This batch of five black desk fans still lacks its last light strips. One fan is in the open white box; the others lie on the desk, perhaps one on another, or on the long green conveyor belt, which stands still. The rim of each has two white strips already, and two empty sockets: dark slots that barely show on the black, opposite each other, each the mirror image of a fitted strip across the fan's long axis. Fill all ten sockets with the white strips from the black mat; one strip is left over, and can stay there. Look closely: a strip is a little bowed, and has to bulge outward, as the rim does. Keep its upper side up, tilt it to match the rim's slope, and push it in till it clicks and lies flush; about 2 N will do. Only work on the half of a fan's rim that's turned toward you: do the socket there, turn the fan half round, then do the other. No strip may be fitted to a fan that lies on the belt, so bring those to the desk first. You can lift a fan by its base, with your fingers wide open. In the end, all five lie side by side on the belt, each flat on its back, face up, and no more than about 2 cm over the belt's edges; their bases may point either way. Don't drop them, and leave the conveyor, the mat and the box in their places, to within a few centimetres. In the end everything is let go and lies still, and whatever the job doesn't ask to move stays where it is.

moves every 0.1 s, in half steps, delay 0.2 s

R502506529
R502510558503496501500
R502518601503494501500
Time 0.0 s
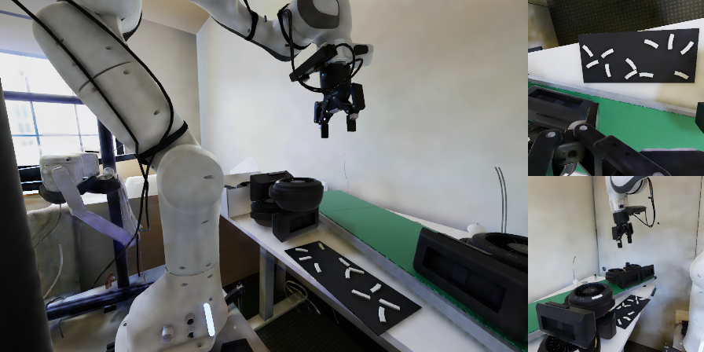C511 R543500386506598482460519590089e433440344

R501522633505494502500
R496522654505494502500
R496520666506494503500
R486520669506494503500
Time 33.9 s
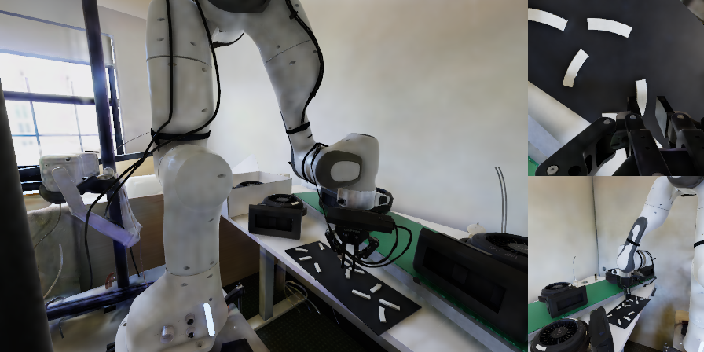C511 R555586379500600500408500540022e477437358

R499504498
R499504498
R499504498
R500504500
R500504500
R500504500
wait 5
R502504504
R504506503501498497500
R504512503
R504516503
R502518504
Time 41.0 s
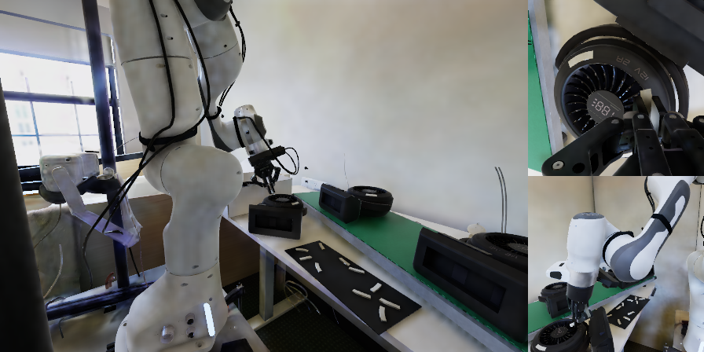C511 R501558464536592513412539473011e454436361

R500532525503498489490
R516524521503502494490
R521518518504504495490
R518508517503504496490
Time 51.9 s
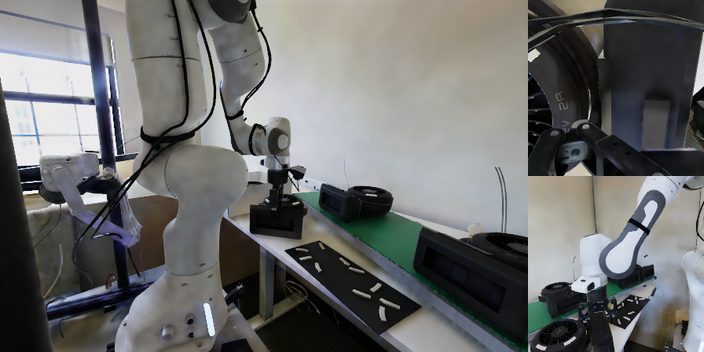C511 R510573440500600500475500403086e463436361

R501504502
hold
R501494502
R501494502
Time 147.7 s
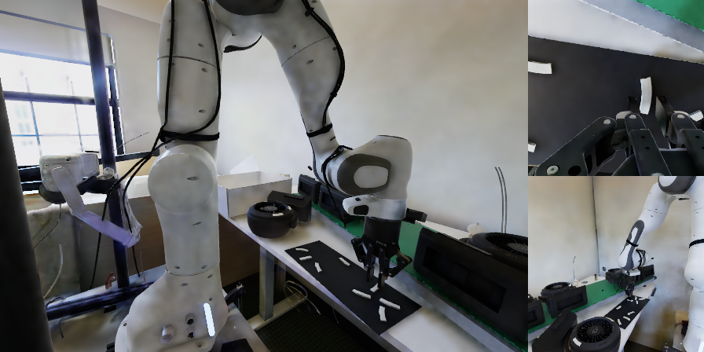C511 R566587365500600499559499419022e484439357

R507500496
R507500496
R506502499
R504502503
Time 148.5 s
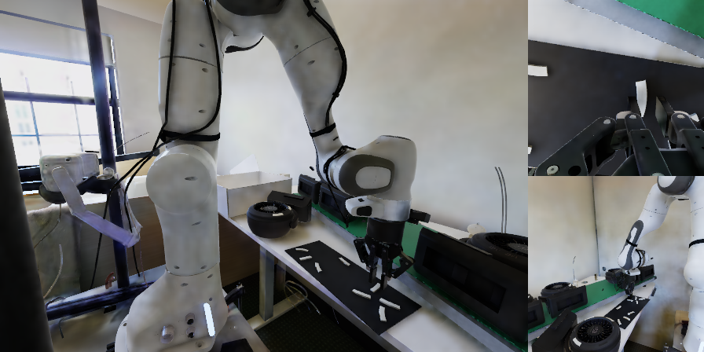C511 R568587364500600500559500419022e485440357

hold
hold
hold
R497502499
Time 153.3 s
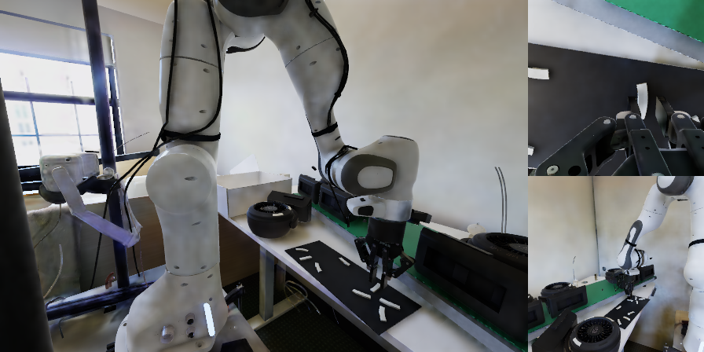C511 R568586364499600500559501419022e486440357

R495504498
R496504500
hold
hold
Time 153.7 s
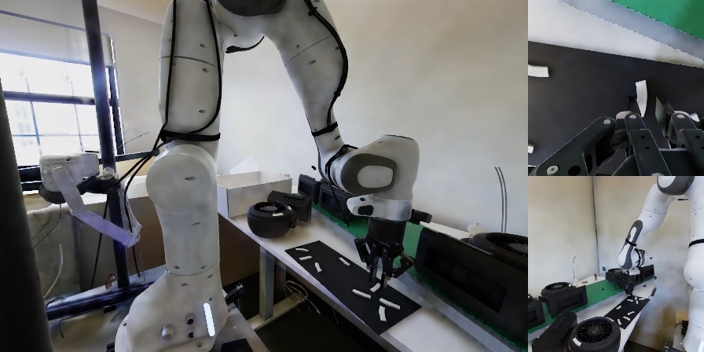C511 R568587364499600500559501419022e486440357

hold
hold
hold
R501504502
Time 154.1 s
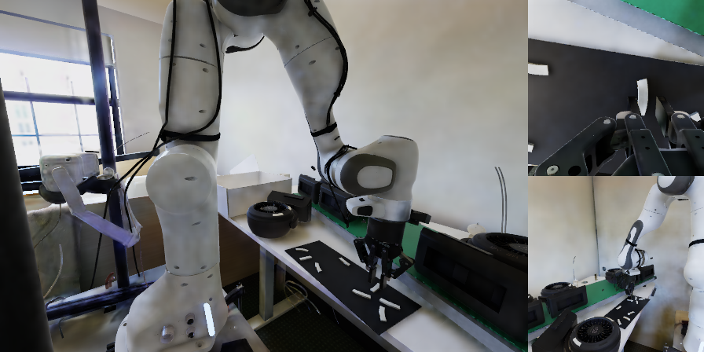C511 R567587364499600500559501419022e486440357

R501508502
R501512502
R501514502
R504516503
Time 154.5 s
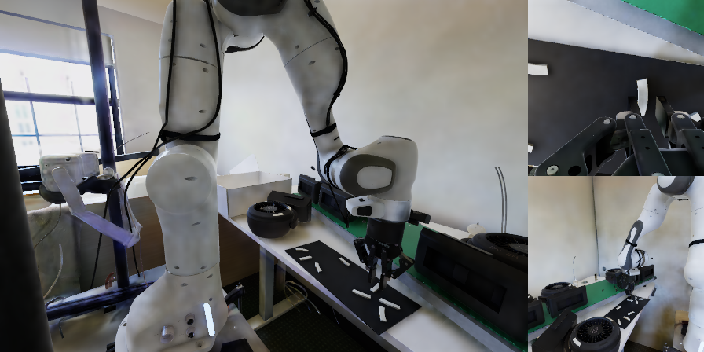C511 R567587364499600500558500419022e486440357

R504518503
R505520502
R506522503
R506520503
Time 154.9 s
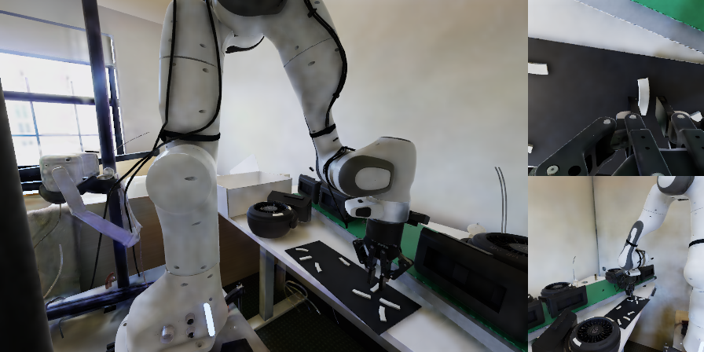C511 R567588364499600500558500419022e486440357

R506516503
R506514503
R506512503
R506510503
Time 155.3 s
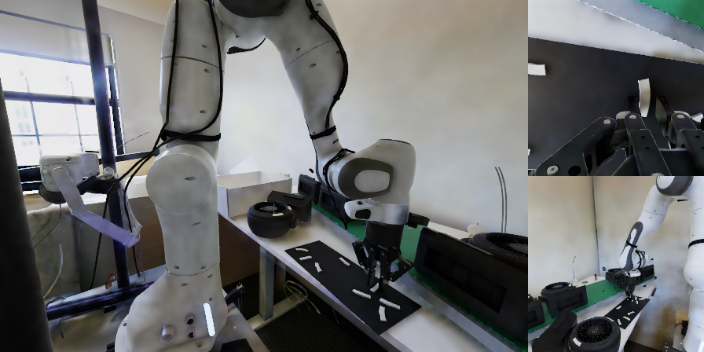C511 R567589364499600500558500419022e487440357

R506508503
R504506503
R504506503
R503506501
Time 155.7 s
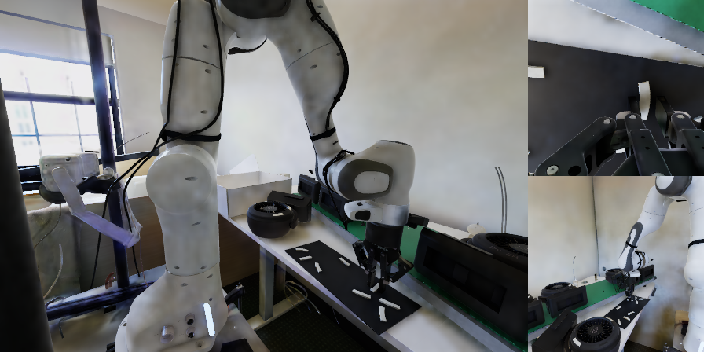C511 R567589364500600500559500419022e487440357

R503508501
R503508501
R503508501
R503510501
R503508501
R501508502
R501508502
R501508502
R501508502
R501508502
R501508502
R501508502
R501504502
R501498502
R501494502
R501490502
R501484502
R500480500
R500480500
R499480498
R497482499
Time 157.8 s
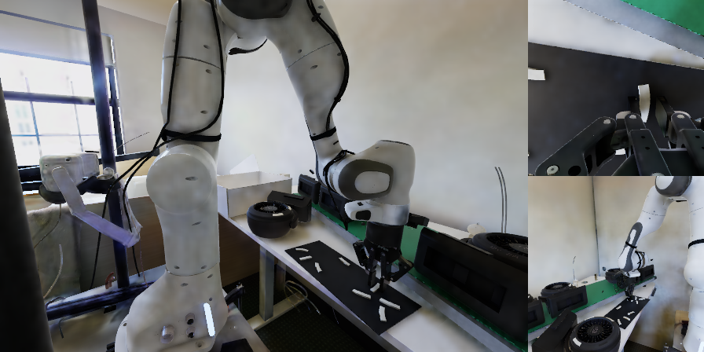C511 R568589364500600500559499419022e488441358

R497482499
R496482500
R497482499
R497484499
R497486499
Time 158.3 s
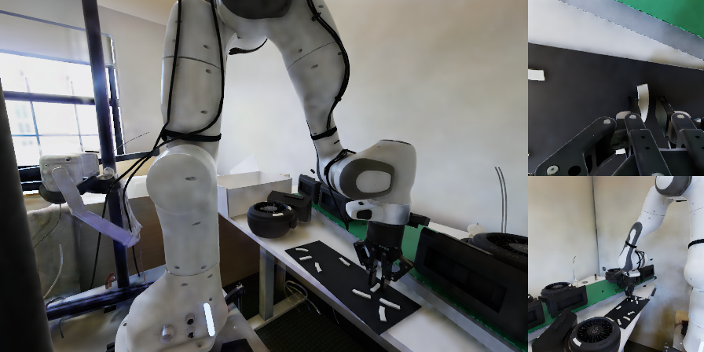C511 R568589364499600500559500419022e487440357

R496490502
R496496502
hold
R496504500
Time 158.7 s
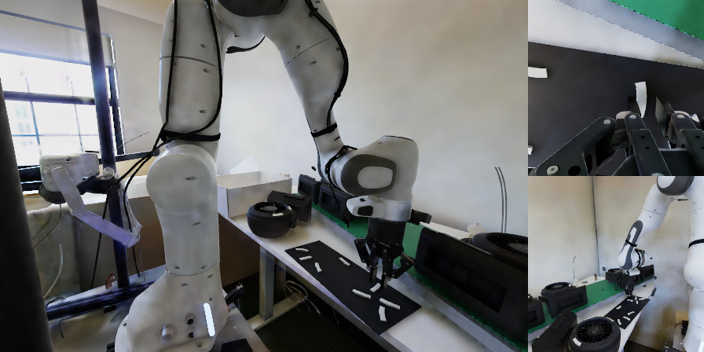C511 R568587364499600500559500419022e486440357

R496504500
R496504500
R497504499
R497502499
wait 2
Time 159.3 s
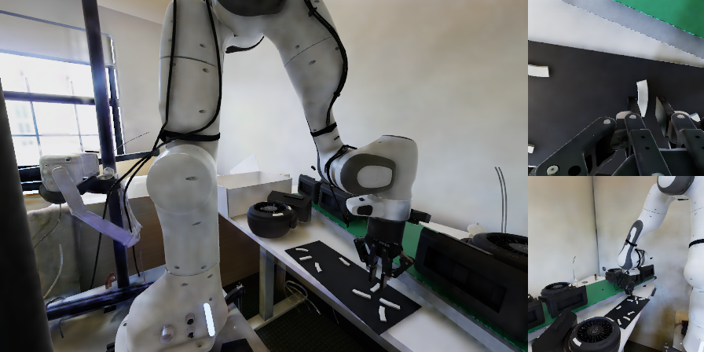C511 R567587364499600500559500419022e486440357

hold
R502504499
R502508499
R503512501
R503516501
R505518502
R507520501
R507520501
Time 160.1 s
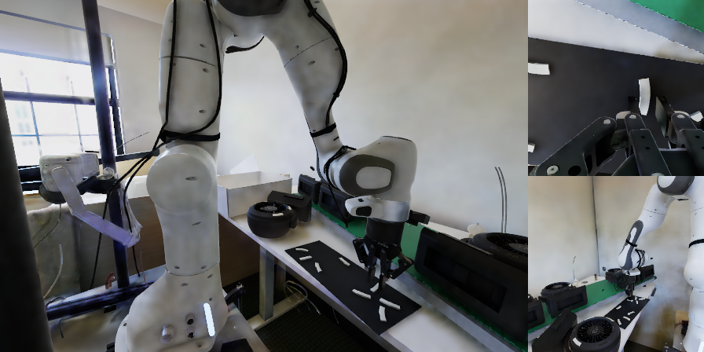C511 R567588364499600500558501419022e486440357

R507520501
R507516501
R508512502
R508510502
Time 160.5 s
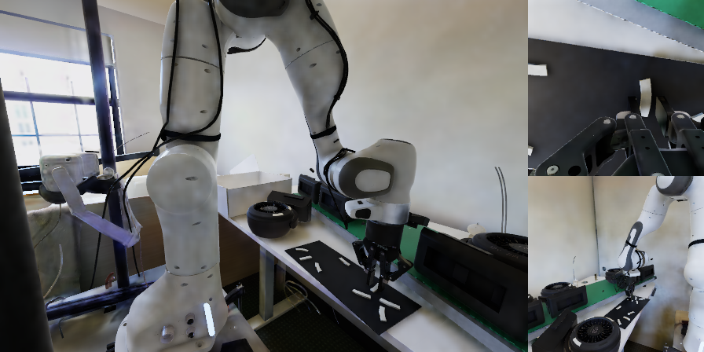C511 R567589364499600500558501419022e487440357

R508510502
R508510502
R505510502
R504510500
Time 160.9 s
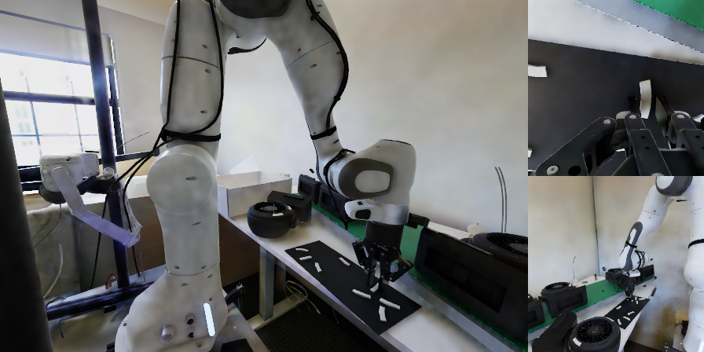C511 R567589364499600500558500419022e487440357

R503508501
R500508500
R500508500
R500508500
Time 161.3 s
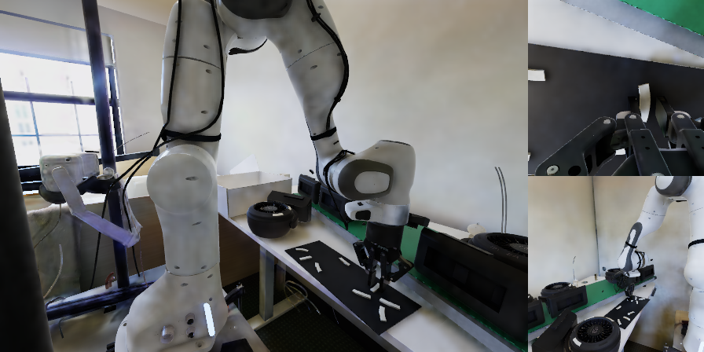C511 R568589364500600500558500419022e487440358

R500508500
R500510500
R500510500
R500510500
R499510498
R499510498
R499510498
R499510498
R499510498
R499510498
R499510498
R499504498
R499500498
R499496498
R499490498
R499486498
R499480498
R497480499
R497480499
R497480499
R499480498
R499480498
R499482498
R501486497
R501492497
R501496497
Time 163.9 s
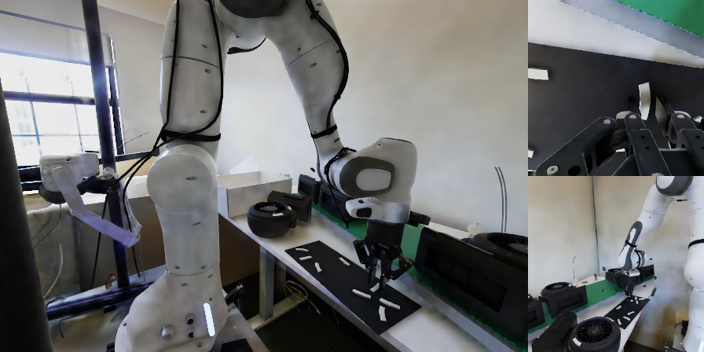C511 R568587365499600500558501419022e486440357

hold
R498502496
R498504496
R498504496
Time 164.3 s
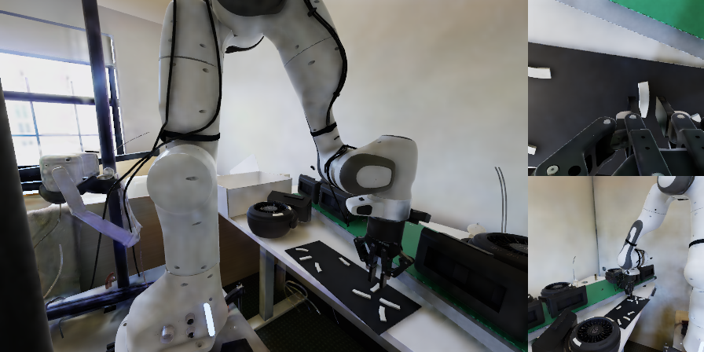C511 R568587365499600500558501419022e485440357

hold
hold
hold
hold
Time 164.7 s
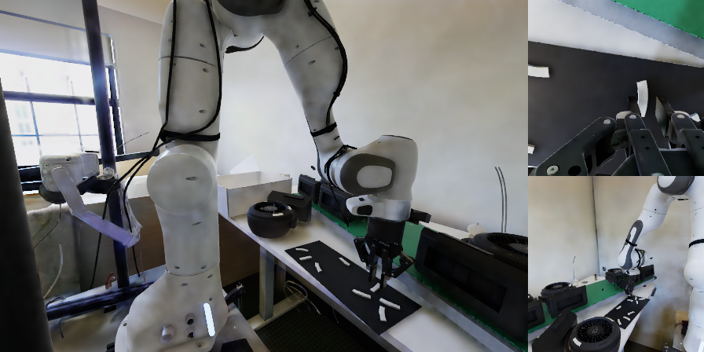C511 R567587364499600500559500419022e486440357

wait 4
R503504501
R503508501
R503512501
R504514500
R505516502
R505514502
R505512502
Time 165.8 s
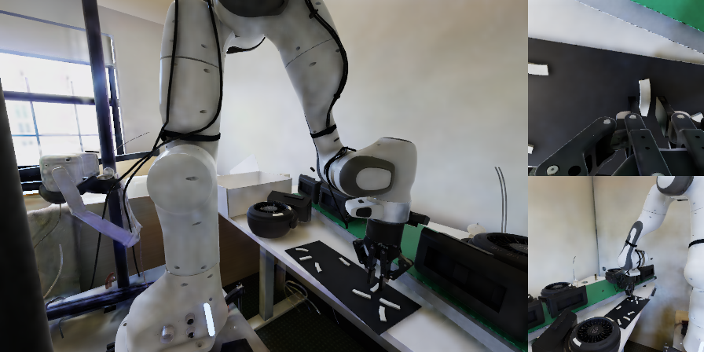C511 R567588364498600500559501419022e486440357

R506512503
R505510502
R504510503
R504510503
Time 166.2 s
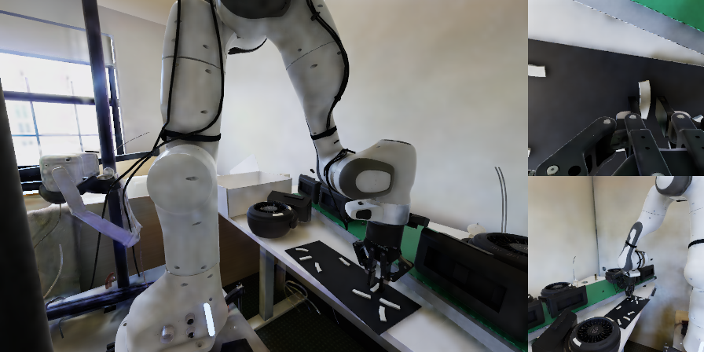C511 R567589364499600500559500419022e487440358

R504510503
R504510503
R504510503
R502510504
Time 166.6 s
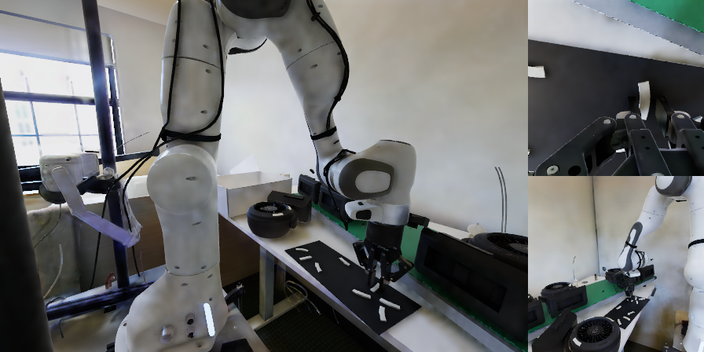C511 R567589364500600500559500419022e487440358

R502508504
R502510504
R502510504
R502510504
R501512502
R501512502
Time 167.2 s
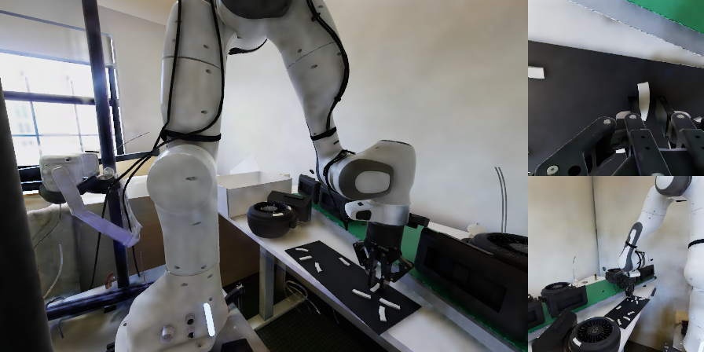C511 R567589364500600500559500419022e487441358

R501510502
R499510503
R499510503
R499510503
R499510503
R499510503
R499510503
R499506503
R499500503
R499496503
R499492503
R499486503
R499482503
R499482503
R499482503
R499482503
R499482503
R502482504
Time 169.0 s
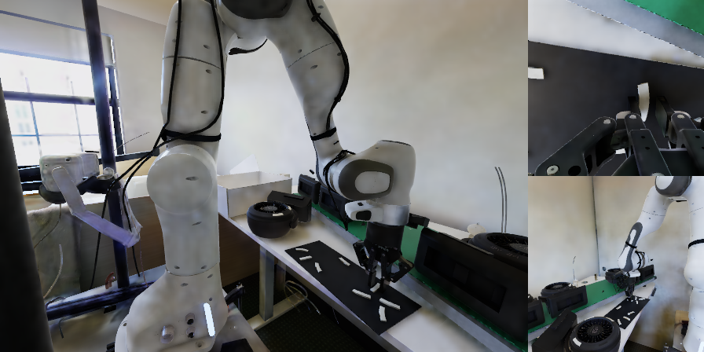C511 R567589364500600500559500419022e487440357

R504486503
R501492502
hold
hold
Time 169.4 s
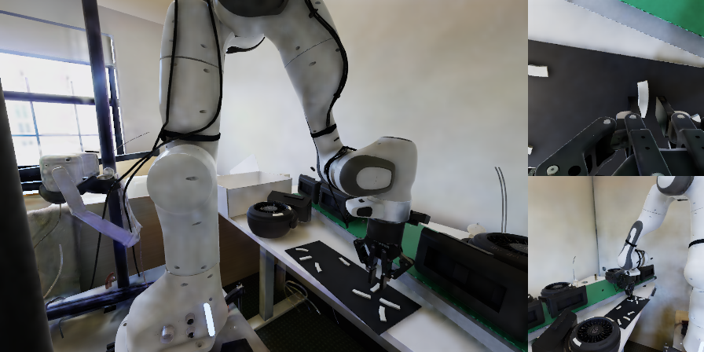C511 R568587364499600500559500419022e486440357

hold
hold
hold
hold
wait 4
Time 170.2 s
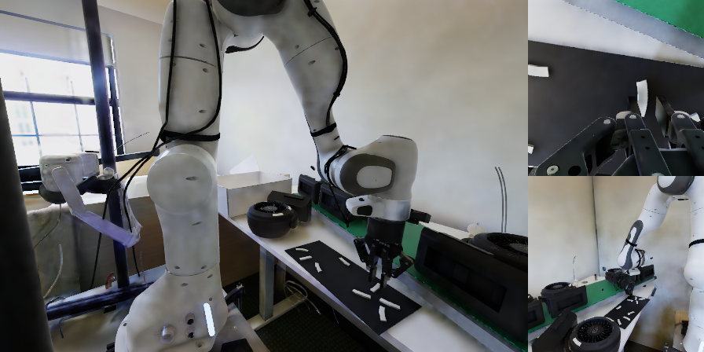C511 R567587364499600500558500419022e486440357

hold
R500506500501502497500
R502510499
R503512501
R505514502
R505514502
R505514502
R505512502
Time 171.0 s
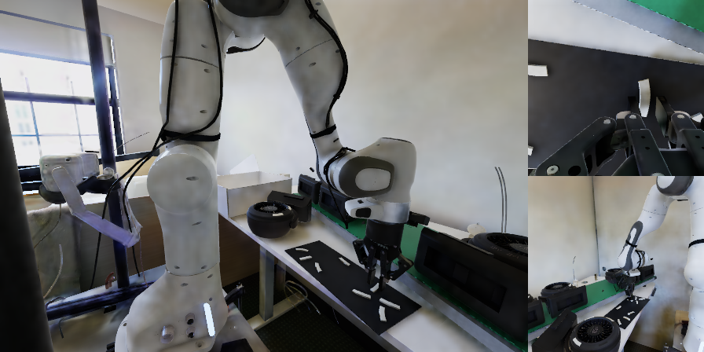C511 R567589364499600500558500419022e487440357

R506512503
R505510502
R504510503
R504508503
